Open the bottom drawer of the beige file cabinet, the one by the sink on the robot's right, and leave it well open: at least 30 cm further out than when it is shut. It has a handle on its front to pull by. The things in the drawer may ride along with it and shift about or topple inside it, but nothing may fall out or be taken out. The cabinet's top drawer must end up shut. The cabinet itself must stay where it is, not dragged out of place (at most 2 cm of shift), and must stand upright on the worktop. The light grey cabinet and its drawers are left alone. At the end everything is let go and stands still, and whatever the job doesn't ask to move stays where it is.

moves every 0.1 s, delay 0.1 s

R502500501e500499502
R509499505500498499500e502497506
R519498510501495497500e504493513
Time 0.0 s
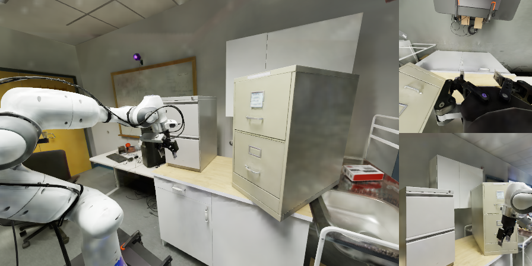C512 R452580442512597521410501544087e382518326

R534496516502491495500e508489522
R549495521502488493500e512485531
R564494525501485491500e518482540
R576495528500483489500e525480548
R587496528499481487500e532480553
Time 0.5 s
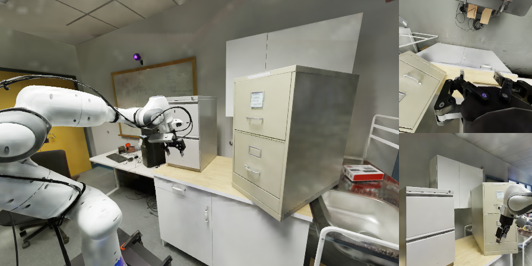C512 R464580448516595525406507534087e384515332

R597499527498480485500e538482556
R606502523497479484500e544485558
R612505518496478482500e549488558
R616508512494478481500e553493556
R617511506493478480500e557497553
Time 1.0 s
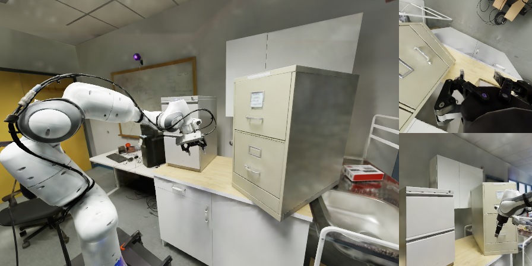C512 R497581455527591530404525510087e395509350

R616514501491478480500e559502549
R613516495490479480500e560506544
R608518490489480481500e559510538
R601518486489482482500e557513533
R592517483489484483500e552514528
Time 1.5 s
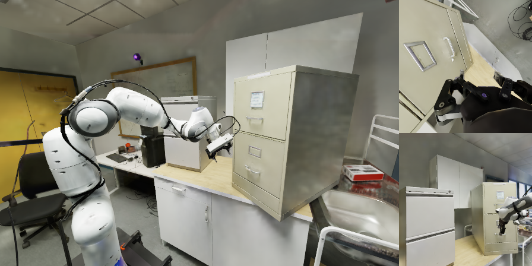C512 R536589452540586530413546483087e413510365

R581515483490486484500e546515522
R568512484491488486500e540514517
R553508488492490489500e532512512
R537503495494493492500e523509509
R524498501497495495500e514506506
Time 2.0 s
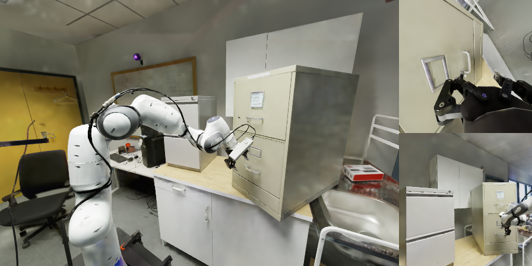C512 R560596444549582528425556466087e427514371

R514494504498497496500
R510493504499498497500
R508493503499498497500
R507494503499498498500
R507494502
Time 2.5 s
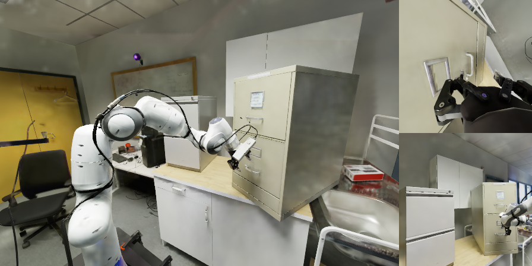C512 R563597444551582527427558463087e430515373

R506495502
R505498501
R503500500
hold
hold
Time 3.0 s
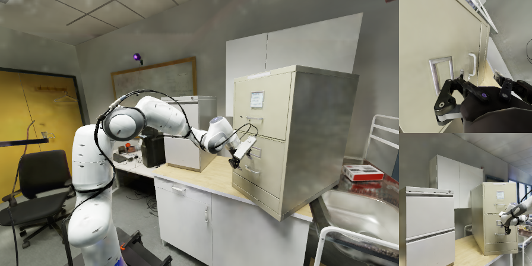C512 R565595445552581528429559462087e430515373

hold
hold
hold
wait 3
R505508502500500500460
R510514504500500500460
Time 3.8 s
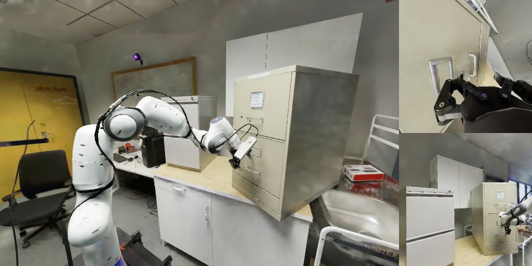C512 R565596445552581527428558462086e431516373

R514519505500500500460
R516519506500500499460
R516516507501500499465
R514513507501500499475
R512510507501500499484
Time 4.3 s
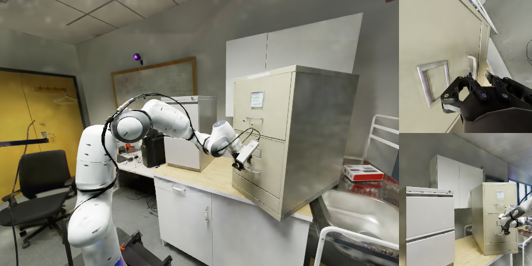C512 R569602445551582527428558461042e435518375

R510508507501500499494
R509507506
R509507506
R508507506
R507505505
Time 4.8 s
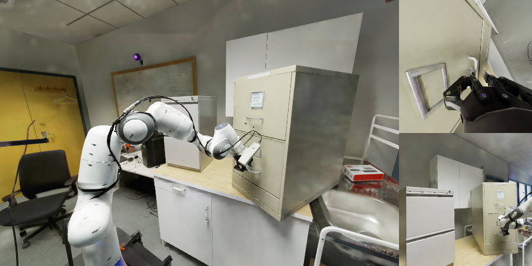C512 R571605447551582526428557461031e438520377

R505503504
R504501504
R503499503
R503499503
R503500503
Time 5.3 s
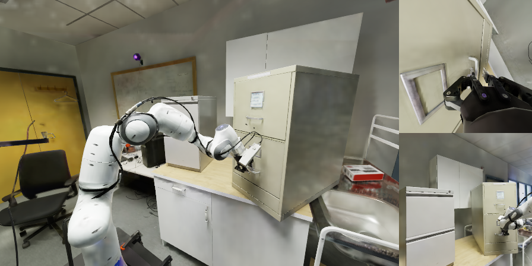C512 R572606447551582526428558461031e439520378

R502500503
R501501502
hold
hold
hold
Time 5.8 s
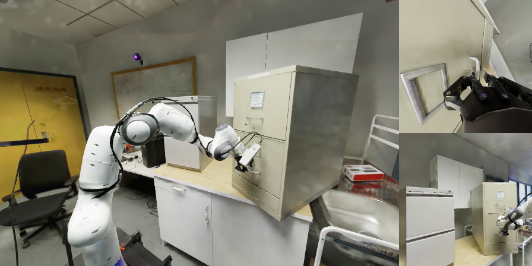C512 R573606448552581527429558461031e439521378

hold
hold
R500500501501500500468
R500500500501500500468
R500500500500499500471
R499500500500499500480
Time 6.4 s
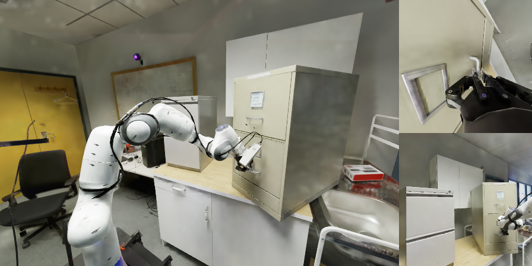C512 R573606448552581528429559462016e439521378

R499501499500500500488
R499501499500500500488
R499501499500500500488
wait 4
R493500496
R487500493
R474500486
R461500479
R457500477
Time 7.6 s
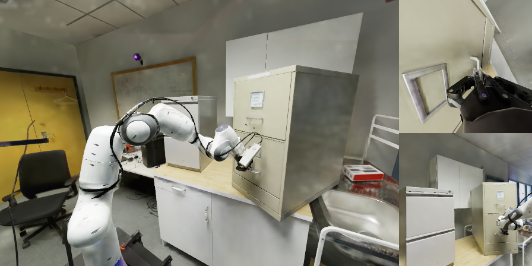C512 R573606448553580528430560462012e439520377

R445500470498500503490
R435500465497500505490
R429500462497500505490
R437500466497500505490
R445500470497500504490
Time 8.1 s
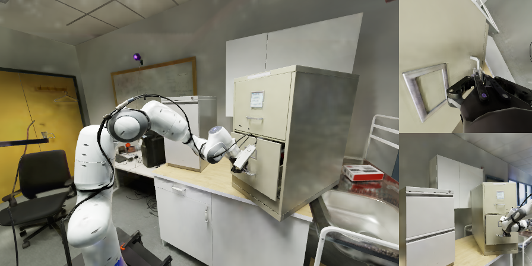C512 R564606443553580529430560462012e432516374

R444500470497500504490
R440500468497500504490
R434500465497500504490
R439500467497500504490
R435500465497500504490
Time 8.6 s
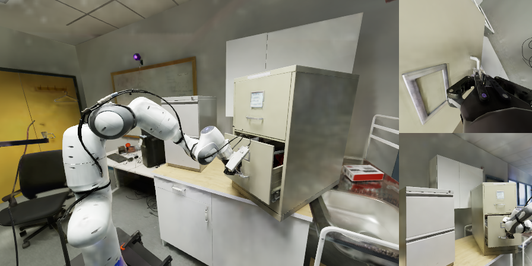C512 R552606437551581528429558461012e423512368

R432500463497500504490
R429500462497501504490
R436500465497501504490
R434500464497501504490
R433500464497501504490
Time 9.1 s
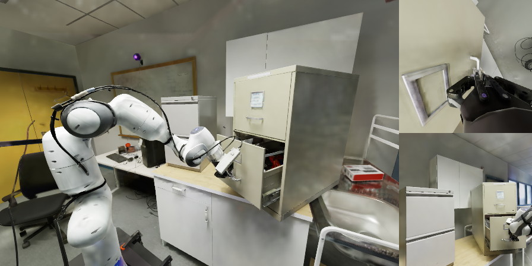C512 R539606429550582527428557460012e411509361

R430500462497501505490
R437500466497501504490
R435500465497501504490
R434500464497501504490
R432500463497501504490
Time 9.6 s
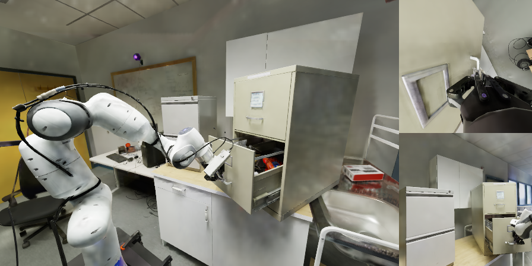C512 R525606422548584527427555459012e398509354

R438500467497501504490
R441499468498501503490
R446499471498501503490
R452499474498501502490
R457499476
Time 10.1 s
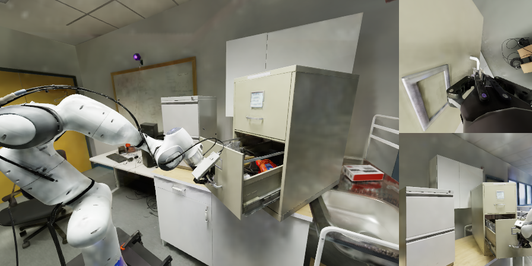C512 R511606415545585525425552459012e384511346

R462499479
R466499481
R469499483
R472499484
R473499485
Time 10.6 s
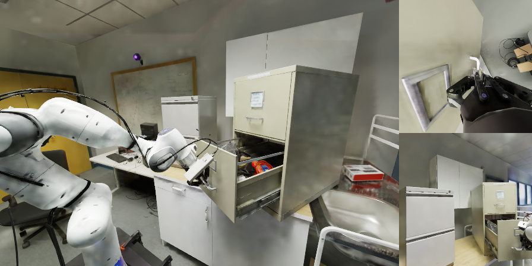C512 R505606411545586525425551459012e376514342

R473499485
R475499486
R478499488
R481499489
R483499490
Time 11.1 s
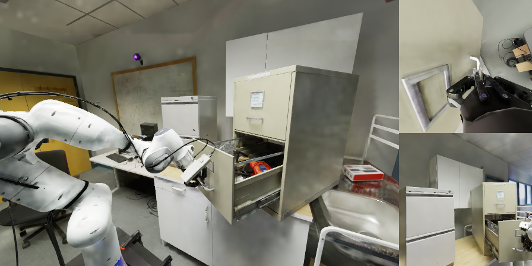C512 R501606409545586525425551459012e372516340

R484499491
R485499491
R485499491
R485499491
R485499491
R491499495
R498499499
R498499499498501501520
R498499499498501501520
R498499499498501501519
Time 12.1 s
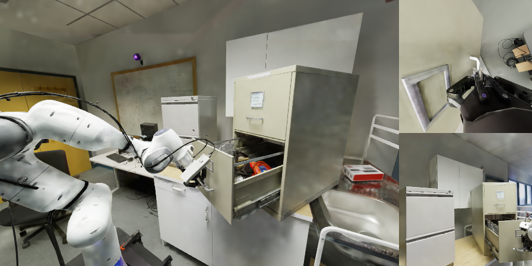C512 R501605409545586525425551459016e372516340

R497501498498501502511
R497502497498502502500
R497502498
R498502499
R498501500
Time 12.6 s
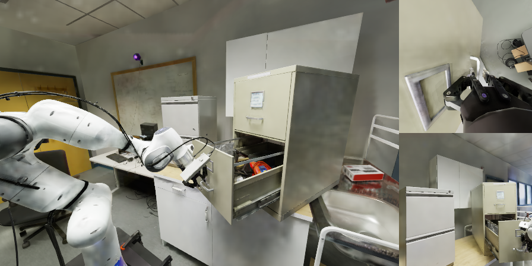C512 R501605409544586523424550458031e372516340

hold
hold
hold
hold
R493488497
R486476493
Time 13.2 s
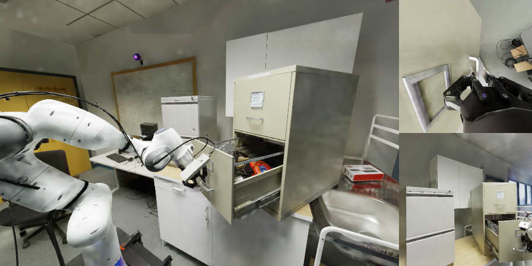C512 R501605409544587523423550459031e371517339

R480463490501499500540
R476455489501499499540
R480465492502499498540
R485479496502499498540
R490493499502499499536
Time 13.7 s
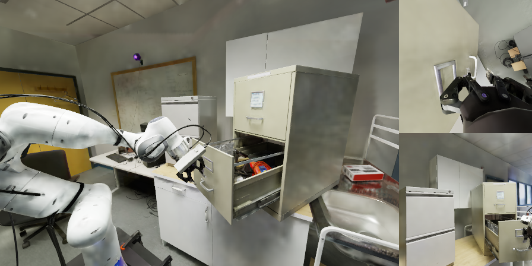C512 R496594405544587522423549459056e363522335

R494501501501498500527
R495505502501498501518
R495505502501498501510
R496505502
R497503501
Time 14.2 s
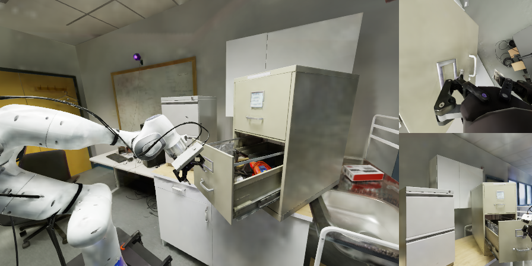C512 R495592405544587522423550459087e360524333

hold
hold
hold
hold
hold
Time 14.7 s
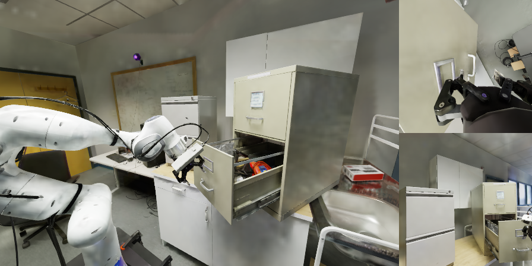C512 R494593405544587523423549459087e360524333

hold
hold
hold
hold
hold
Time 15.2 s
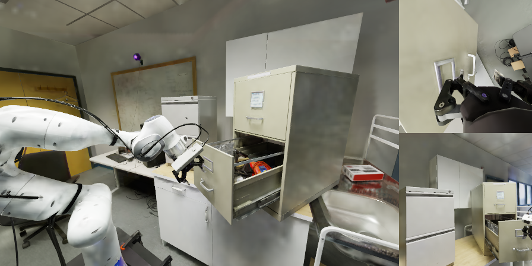C512 R494593405544587524424550458087e360524332

hold
hold
hold
hold
hold
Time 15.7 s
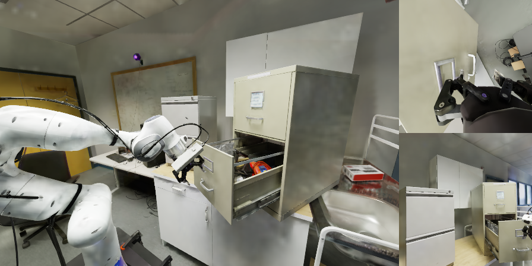C512 R494593405544587524424550459087e360524332

hold
hold
hold
hold
hold
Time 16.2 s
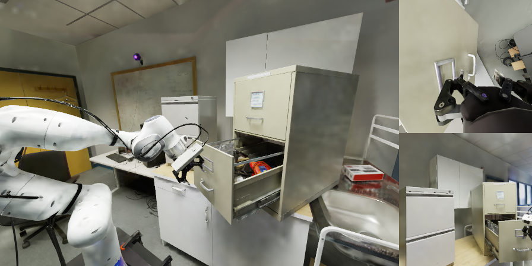C512 R494593405544587524424550459087e360524332

done
